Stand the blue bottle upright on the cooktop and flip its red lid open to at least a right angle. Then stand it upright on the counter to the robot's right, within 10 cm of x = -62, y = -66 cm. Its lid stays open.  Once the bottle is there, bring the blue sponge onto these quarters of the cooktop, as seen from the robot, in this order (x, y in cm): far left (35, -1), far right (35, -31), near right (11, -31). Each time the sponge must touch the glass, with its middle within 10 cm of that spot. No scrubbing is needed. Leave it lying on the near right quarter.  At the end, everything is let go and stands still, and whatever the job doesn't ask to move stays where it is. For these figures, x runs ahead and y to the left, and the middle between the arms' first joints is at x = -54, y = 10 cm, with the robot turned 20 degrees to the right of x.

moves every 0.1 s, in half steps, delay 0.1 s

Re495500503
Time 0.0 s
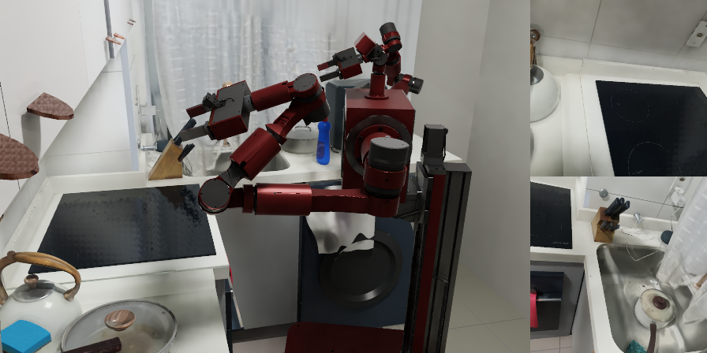C520 R553574742407536510499472596092e644588796 L455573533407534515503467595092e475603497

R497502502502498496500e480498510
R493504509506496494500e462496518
R489506513508494493500e444502527
R488506519506494494500e430510530
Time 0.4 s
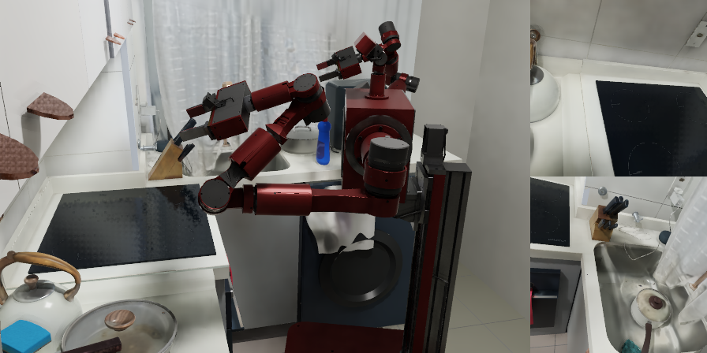C520 R552574743408537510498468595092e639588798 L455573533407534515503467595092e475603497

R487510529503494493500e421520531
R488514542499496491500e420536529
R489522556495500491500e424552524
R493534567489506490500e431568518
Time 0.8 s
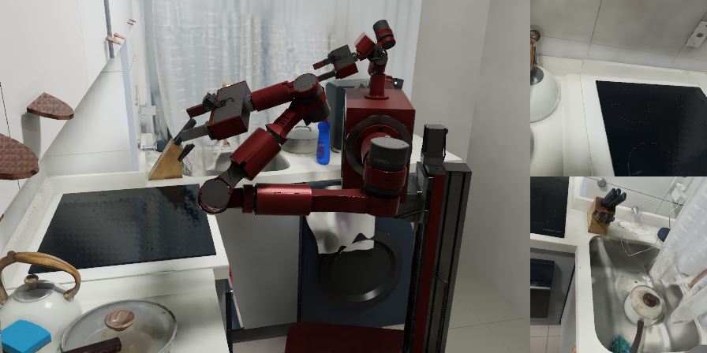C520 R550575751409541509494466594092e624594804 L455573533407534515503467595092e475603497

R499546577482512490500e447582508
R509560590478516487500e465594500
R523574593475522485500e487600489
R538588591473526481500e508596481
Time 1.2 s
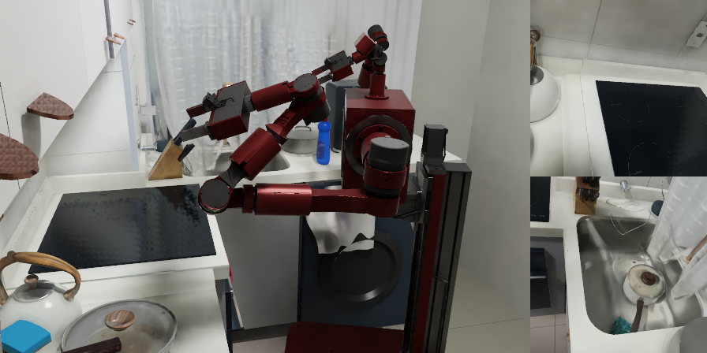C520 R551584768413548513502477597092e614610806 L455573533407534515503467595092e475603497

R553592585473528479500e522588475
R563592574473530479500e534578471
R568584560476528479500e540564469
R566572544482524481500e541550471
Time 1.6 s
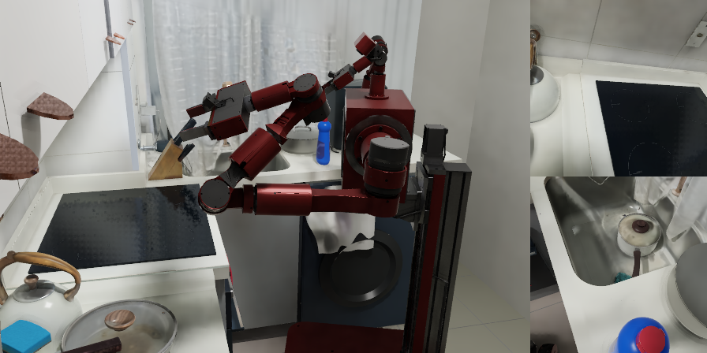C520 R562602785424562520520494598092e618627801 L455573533407534515503467595092e475603497

R552554529486518485500e535536477
R533532516490512492500e521522485
R515514505496504498500e508510493
R505506501
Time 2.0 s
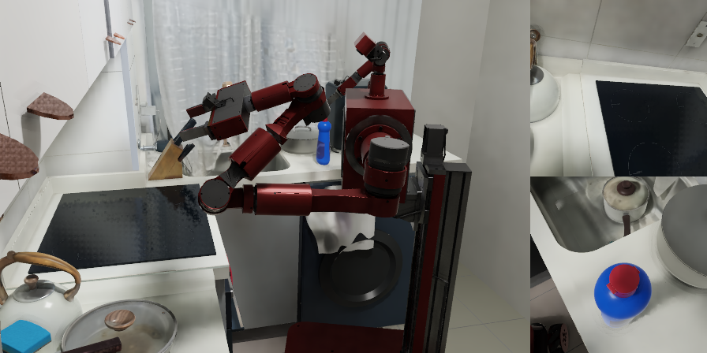C520 R571611791432570522531499595092e624633797 L455573533407534515503467595092e475603497

R502504499
R502502499
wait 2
R499514503e502516492
R491548512498502501500e503560470
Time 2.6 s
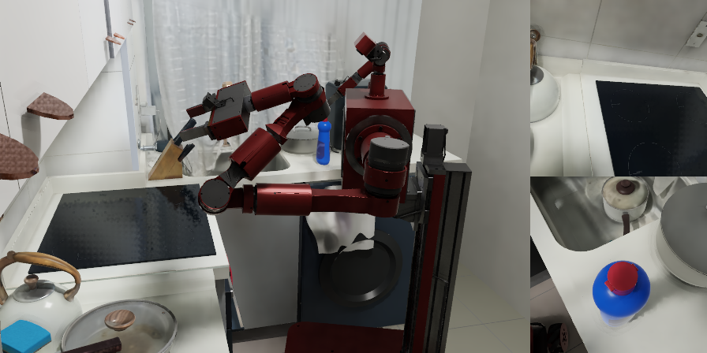C520 R571612791432570522531499595092e624636796 L455573533407534515503467595092e475603497

R483588519e499608440
R478618518e493636414
R476626507e485636397
R477612497497500499500e482612404
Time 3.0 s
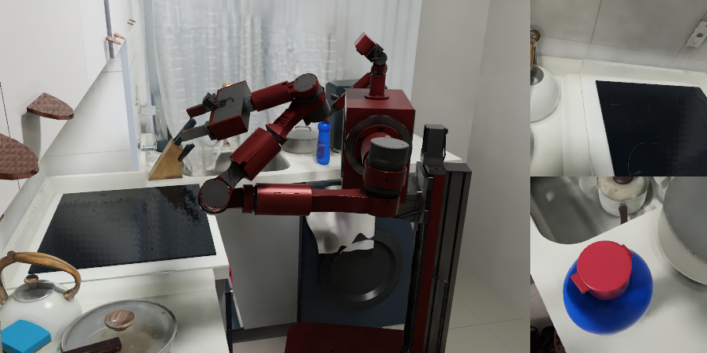C520 R567631795432570523531499595092e624655784 L455573533407534515503467595092e475603497

R484574493e485570432
R495530496e493528472
R500506500
hold
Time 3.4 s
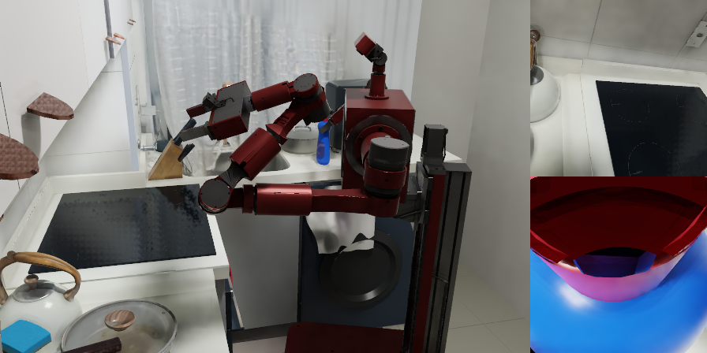C520 R565644794432570522531500595092e621669772 L455573533407534515503467595092e475603497

hold
hold
R502500499500500500460
R500500500500500500460
R500502500500500500460
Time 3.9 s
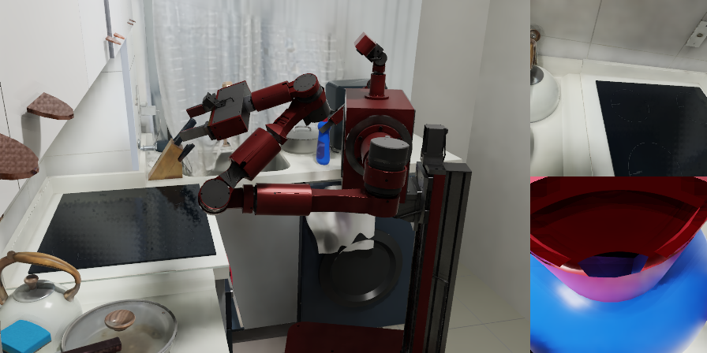C520 R565644794432570522531500595069e621669772 L455573533407534515503467595092e475603497

R500500500500500500460
R500500500500500500460
R500500500500500500460
R500500500500500500460
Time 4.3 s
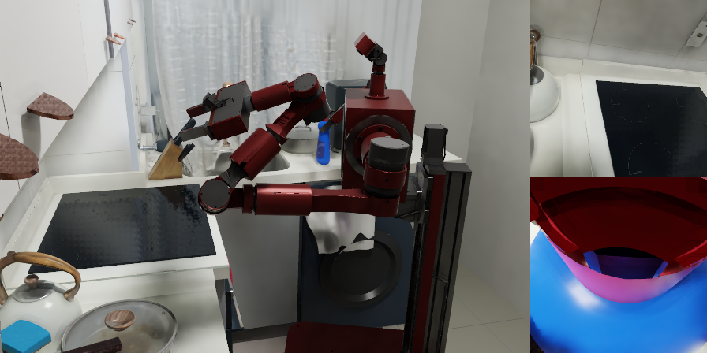C520 R565644794432570522531500595056e621669772 L455573533407534515503467595092e475603497

R499488498
R500476500
R500470500
R500472500
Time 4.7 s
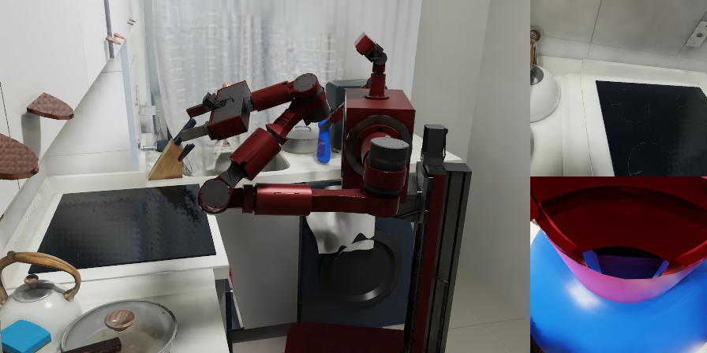C520 R565642794433571522531500595056e621667774 L455573533407534515503467595092e475603497

R498484501e519482512
R498494501e519492500
hold
hold
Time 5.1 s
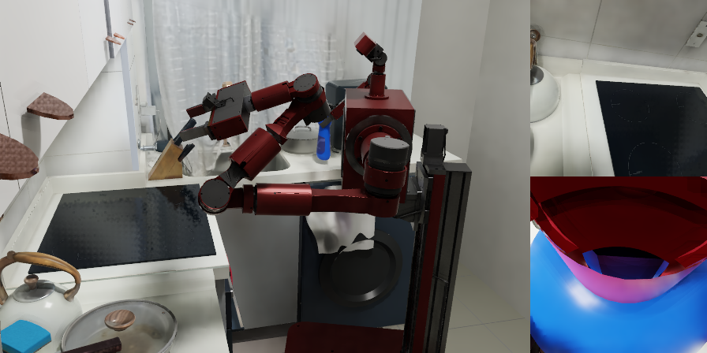C520 R565638794433571522531500595056e623663777 L455573533407534515503467595092e475603497

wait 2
R498496501502498499490e502496503
R491484505504494500490e507484512
R481468507507488500490e512470523
R470452508512482500490e516454535
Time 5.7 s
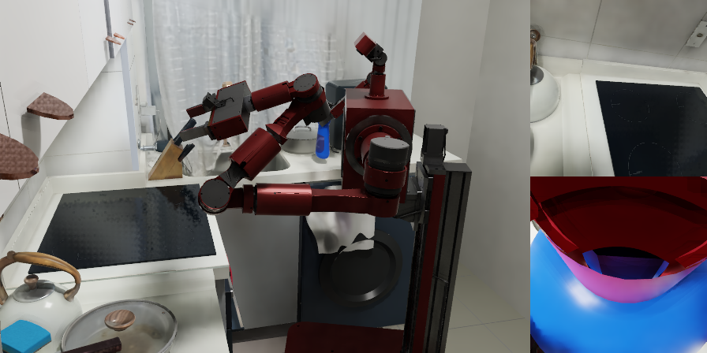C520 R564637794432570522529499596056e624662779 L455573533407534515503467595092e475603497

R459438506516476500490e519436544
R448428498516472500490e519420552
R435420492516468500490e515404556
R422416482515462498490e510390559
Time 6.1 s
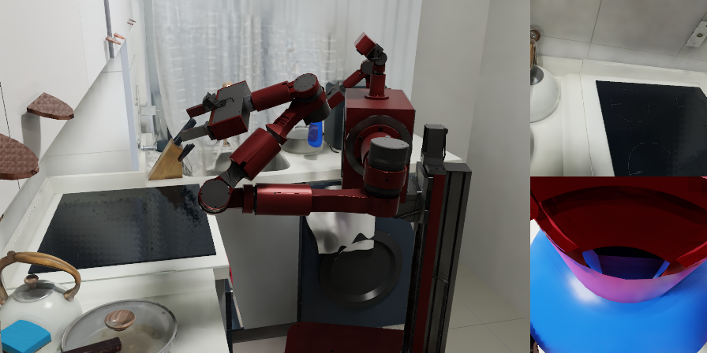C520 R554622795428568516510488599056e628646789 L455573533407534515503467595092e475603497

R410416465512460497490e500374558
R399418451509460495490e487362557
R388426437506458494490e472354551
R378438424500458493490e456350543
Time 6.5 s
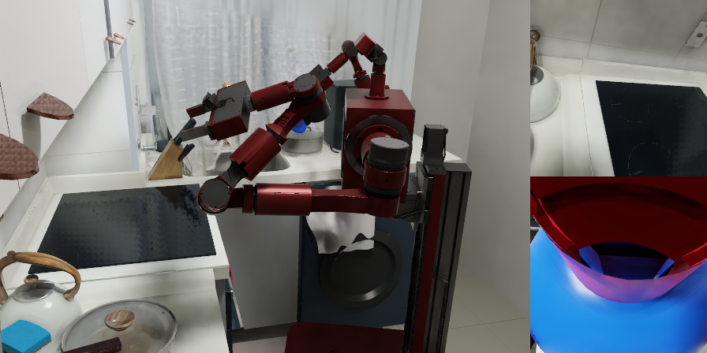C520 R534605787427569499481481596056e626620800 L455573533407534515503467595092e475603497

R370450410497460490490e436348533
R362464401494464490490e416348522
R358482394491470489490e398356509
R353496390489474490490e385364494
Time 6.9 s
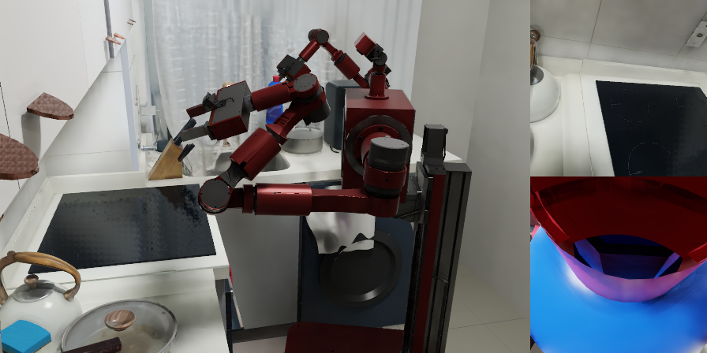C520 R509596770433572480456485589056e615592806 L455573533407534515503467595092e475603497

R351512386489478490490e369376480
R350530385489484490490e357394467
R350548385489488490490e351412454
R355562389490492492490e349428441
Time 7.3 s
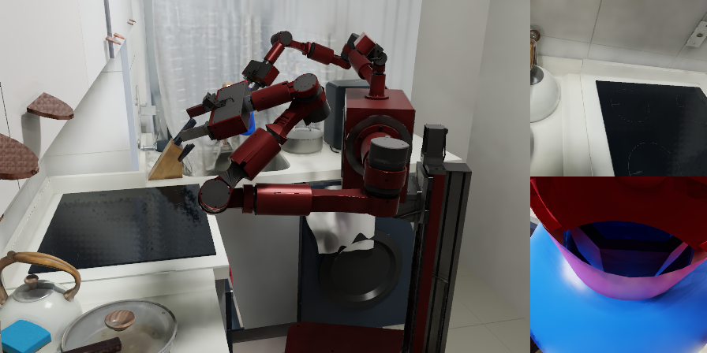C520 R474599744444574462442497581056e585565801 L455573533407534515503467595092e475603497

R363572391494496494490e351446430
R369580394495498496490e356464423
R380582397e363480419
R392584401498500501490e375494416
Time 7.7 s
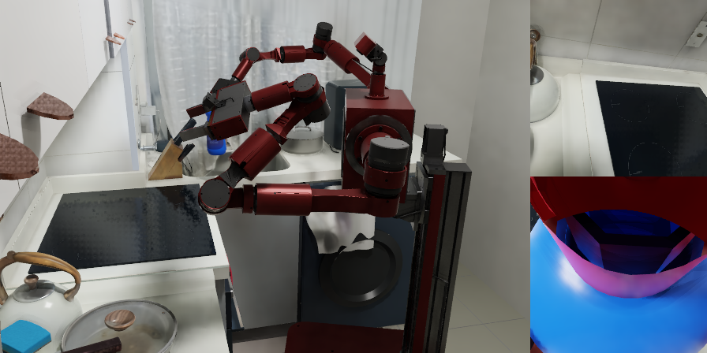C520 R448612725447574457439503580056e558554789 L455573533407534515503467595092e475603497

R404580409e390502417
R419576415502500503490e403510420
R432566424501500506490e420514429
R445556435e434516437
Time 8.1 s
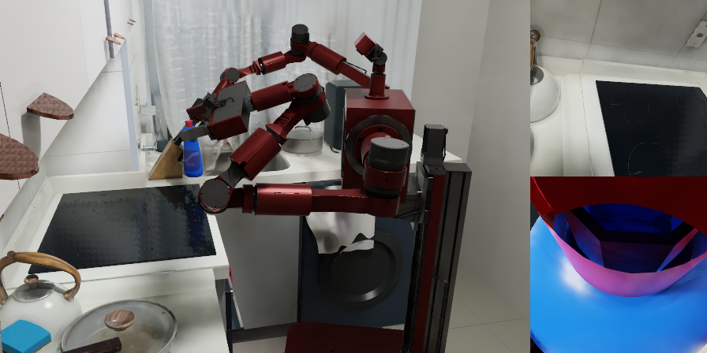C520 R426630704446572457440501580056e533555771 L455573533407534515503467595092e475603497

R459546447502500503490e450516448
R472534461e466512462
R484518477e479508477
R494506490e493502492
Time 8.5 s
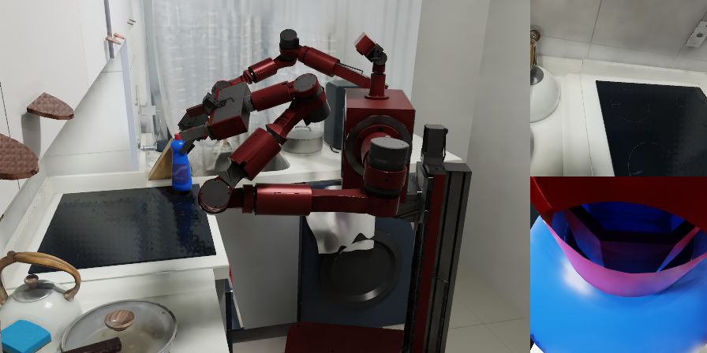C520 R418639694444571458439500580056e523558761 L455573533407534515503467595092e475603497

hold
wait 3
R500510500
R500520500
R500522500
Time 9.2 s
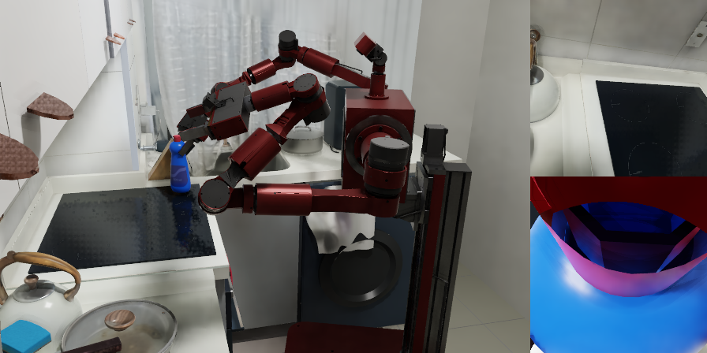C520 R418640693444571458439499580056e522558760 L455573533407534515503467595092e475603497

R500518500
R500510500500500500530
R501504502500500500530
R501500502500500500519
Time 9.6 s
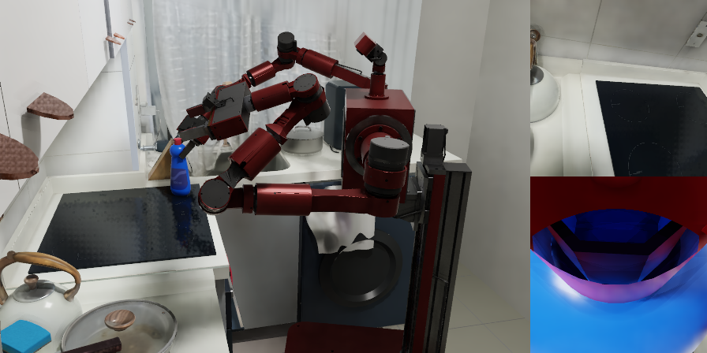C520 R417642693444571458440499580066e522560760 L455573533407534515503467595092e475603497

hold
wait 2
R508494502
R516486504
R519482505
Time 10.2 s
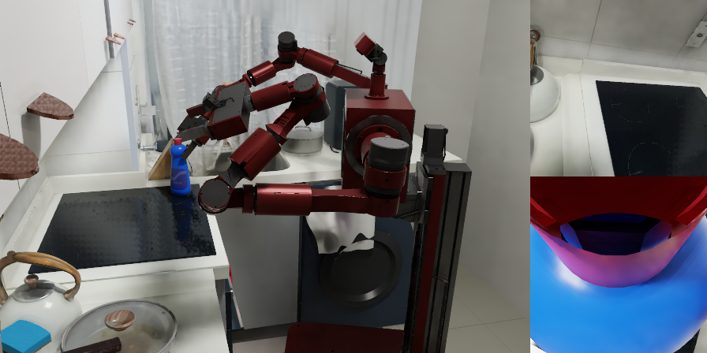C520 R419642693444571458439499580085e522559761 L455573533407534515503467595092e475603497

R519482505
R517482506
R517482506
R519482505
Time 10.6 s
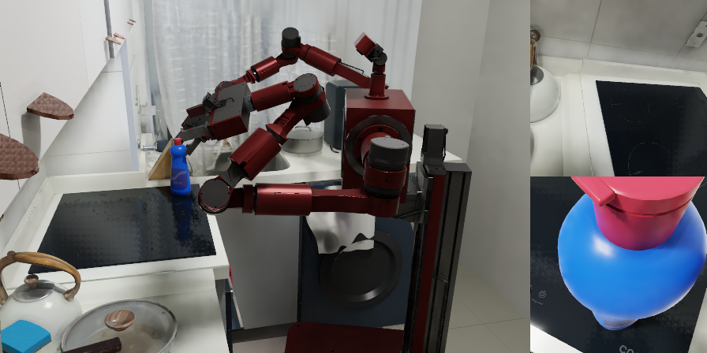C520 R422638694444571458439499580085e525556762 L455573533407534515503467595092e475603497

R519482505
R519482505500500500460
R519482505500500500460
R519482505500500500460
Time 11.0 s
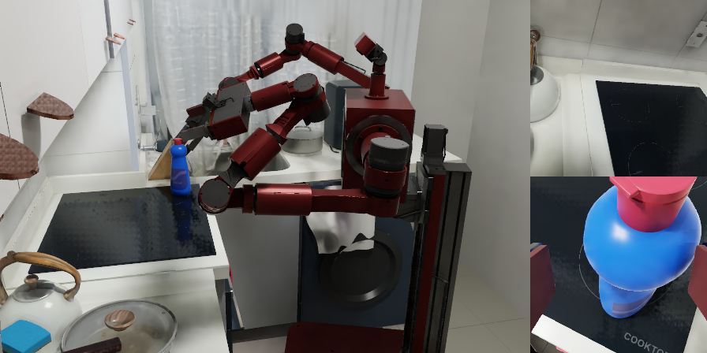C520 R427634695444571458439500580056e529551764 L455573533407534515503467595092e475603497

R517482506500500500460
R517482506500500500469
R520484507500500500485
R504482507
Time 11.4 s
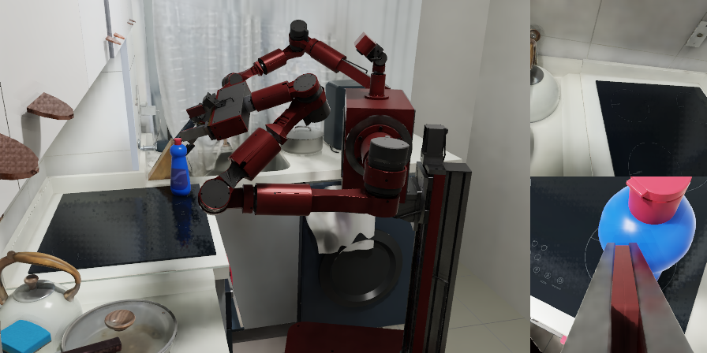C520 R430631696444571457439499580000e533548766 L455573533407534515503467595092e475603497

R489478504
R483478503
R484478505
R492488502
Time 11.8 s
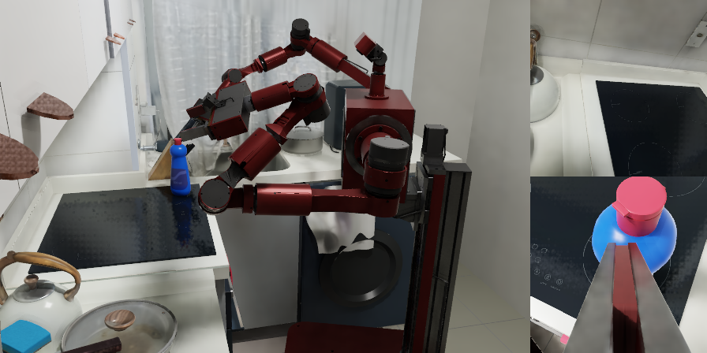C520 R429627698444571458440500580000e534547766 L455573533407534515503467595092e475603497

hold
hold
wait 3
R498508492
R497516483
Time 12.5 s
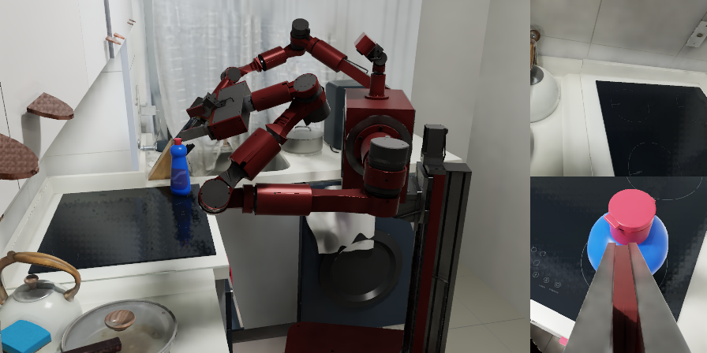C520 R428625698443571458440499580000e533548766 L455573533407534515503467595092e475603497

R497518479
R496518481
R496520481
R498520480
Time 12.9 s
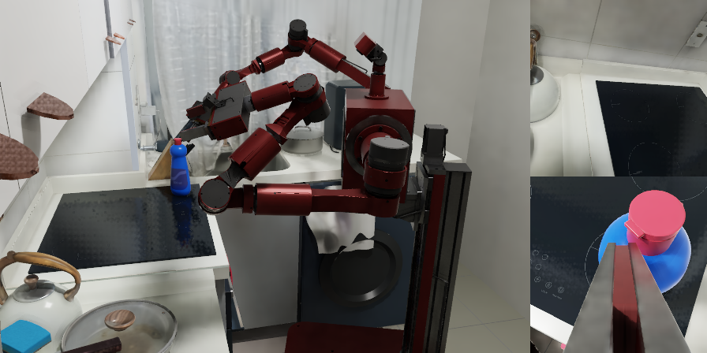C520 R427628694443571458440499580000e531548763 L455573533407534515503467595092e475603497

R488510491
R476502503
R483490503
R496480500
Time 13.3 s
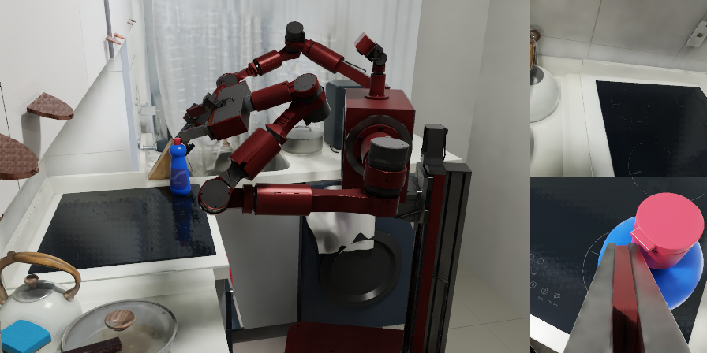C520 R424631693443571458440499580000e528550761 L455573533407534515503467595092e475603497

R500476500
R498476501
R494480501
R489482502
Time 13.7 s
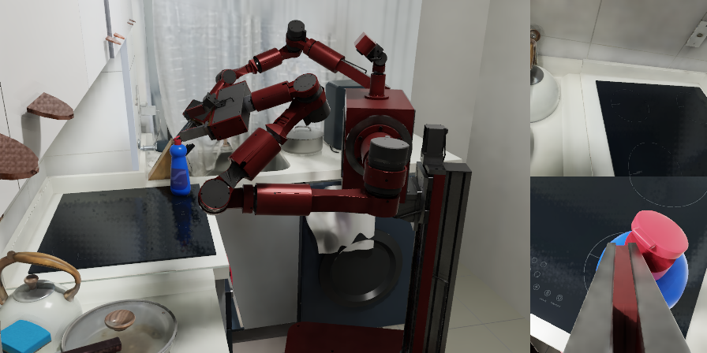C520 R424627693444571458440500580000e529549761 L455573533407534515503467595092e475603497

R485486502
R481488504
R477492504
R477498504
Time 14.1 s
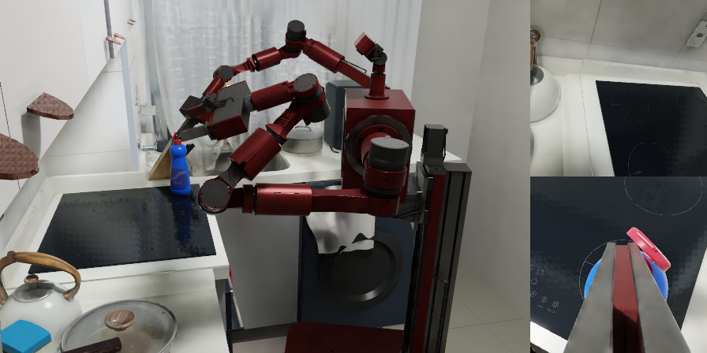C520 R420623694443571458440499580000e528549760 L455573533407534515503467595092e475603497

R486500504
R486500504
R481502504
R487502501
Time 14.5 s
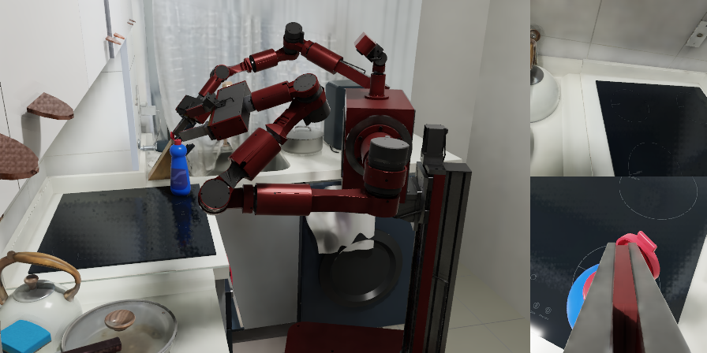C520 R416623695443571458440499580000e526551759 L455573533407534515503467595092e475603497

R491500501
R489498502
R496494500500500500540e499508505
R504490500500500500540e505502509
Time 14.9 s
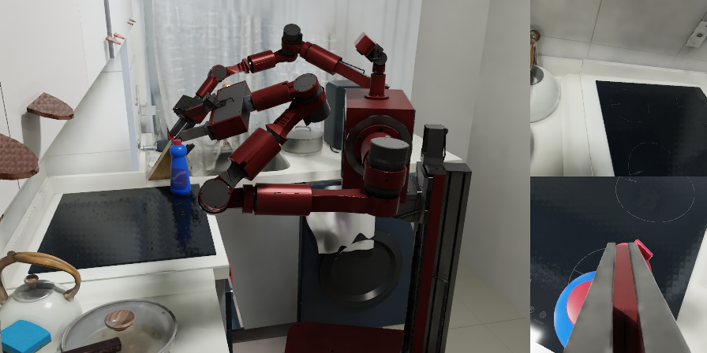C520 R414623695443571458440499580000e525552758 L455573533407534515503467595092e475603497

R509488499500500500540
R508486498500500500540
R508486498500500500537
R509486499500500500517
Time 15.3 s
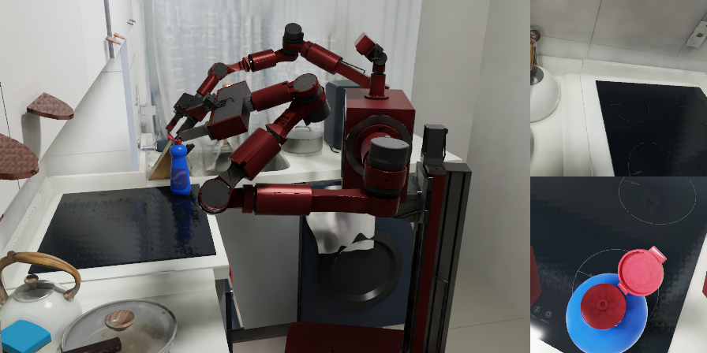C520 R416621694444571458439499580082e526552759 L455573533407534515503467595092e475603497

R509486499
R509486499
R508486498
R508486498
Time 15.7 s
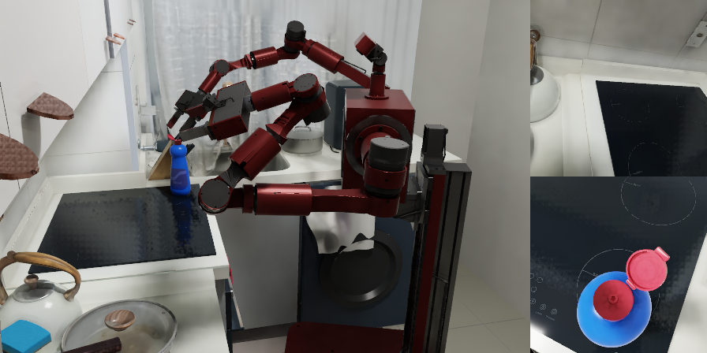C520 R417618694444571458439499580092e527550760 L455573533407534515503467595092e475603497

R504492500
hold
hold
hold
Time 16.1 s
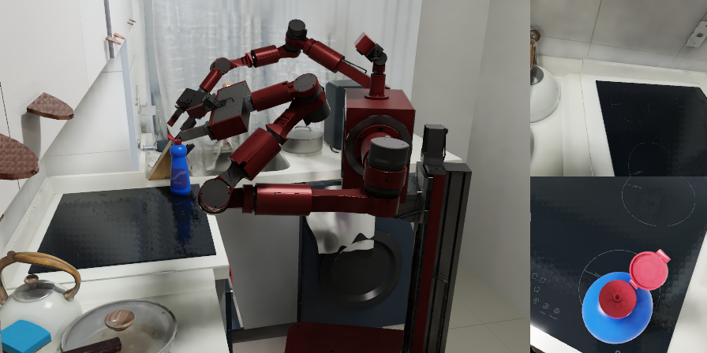C520 R418616693443571458439499580092e528549760 L455573533407534515503467595092e475603497

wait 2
R498532497e493512500
R495598491e474538499
R498648489e463558496
R504626491e470548497
R502558496e487522498
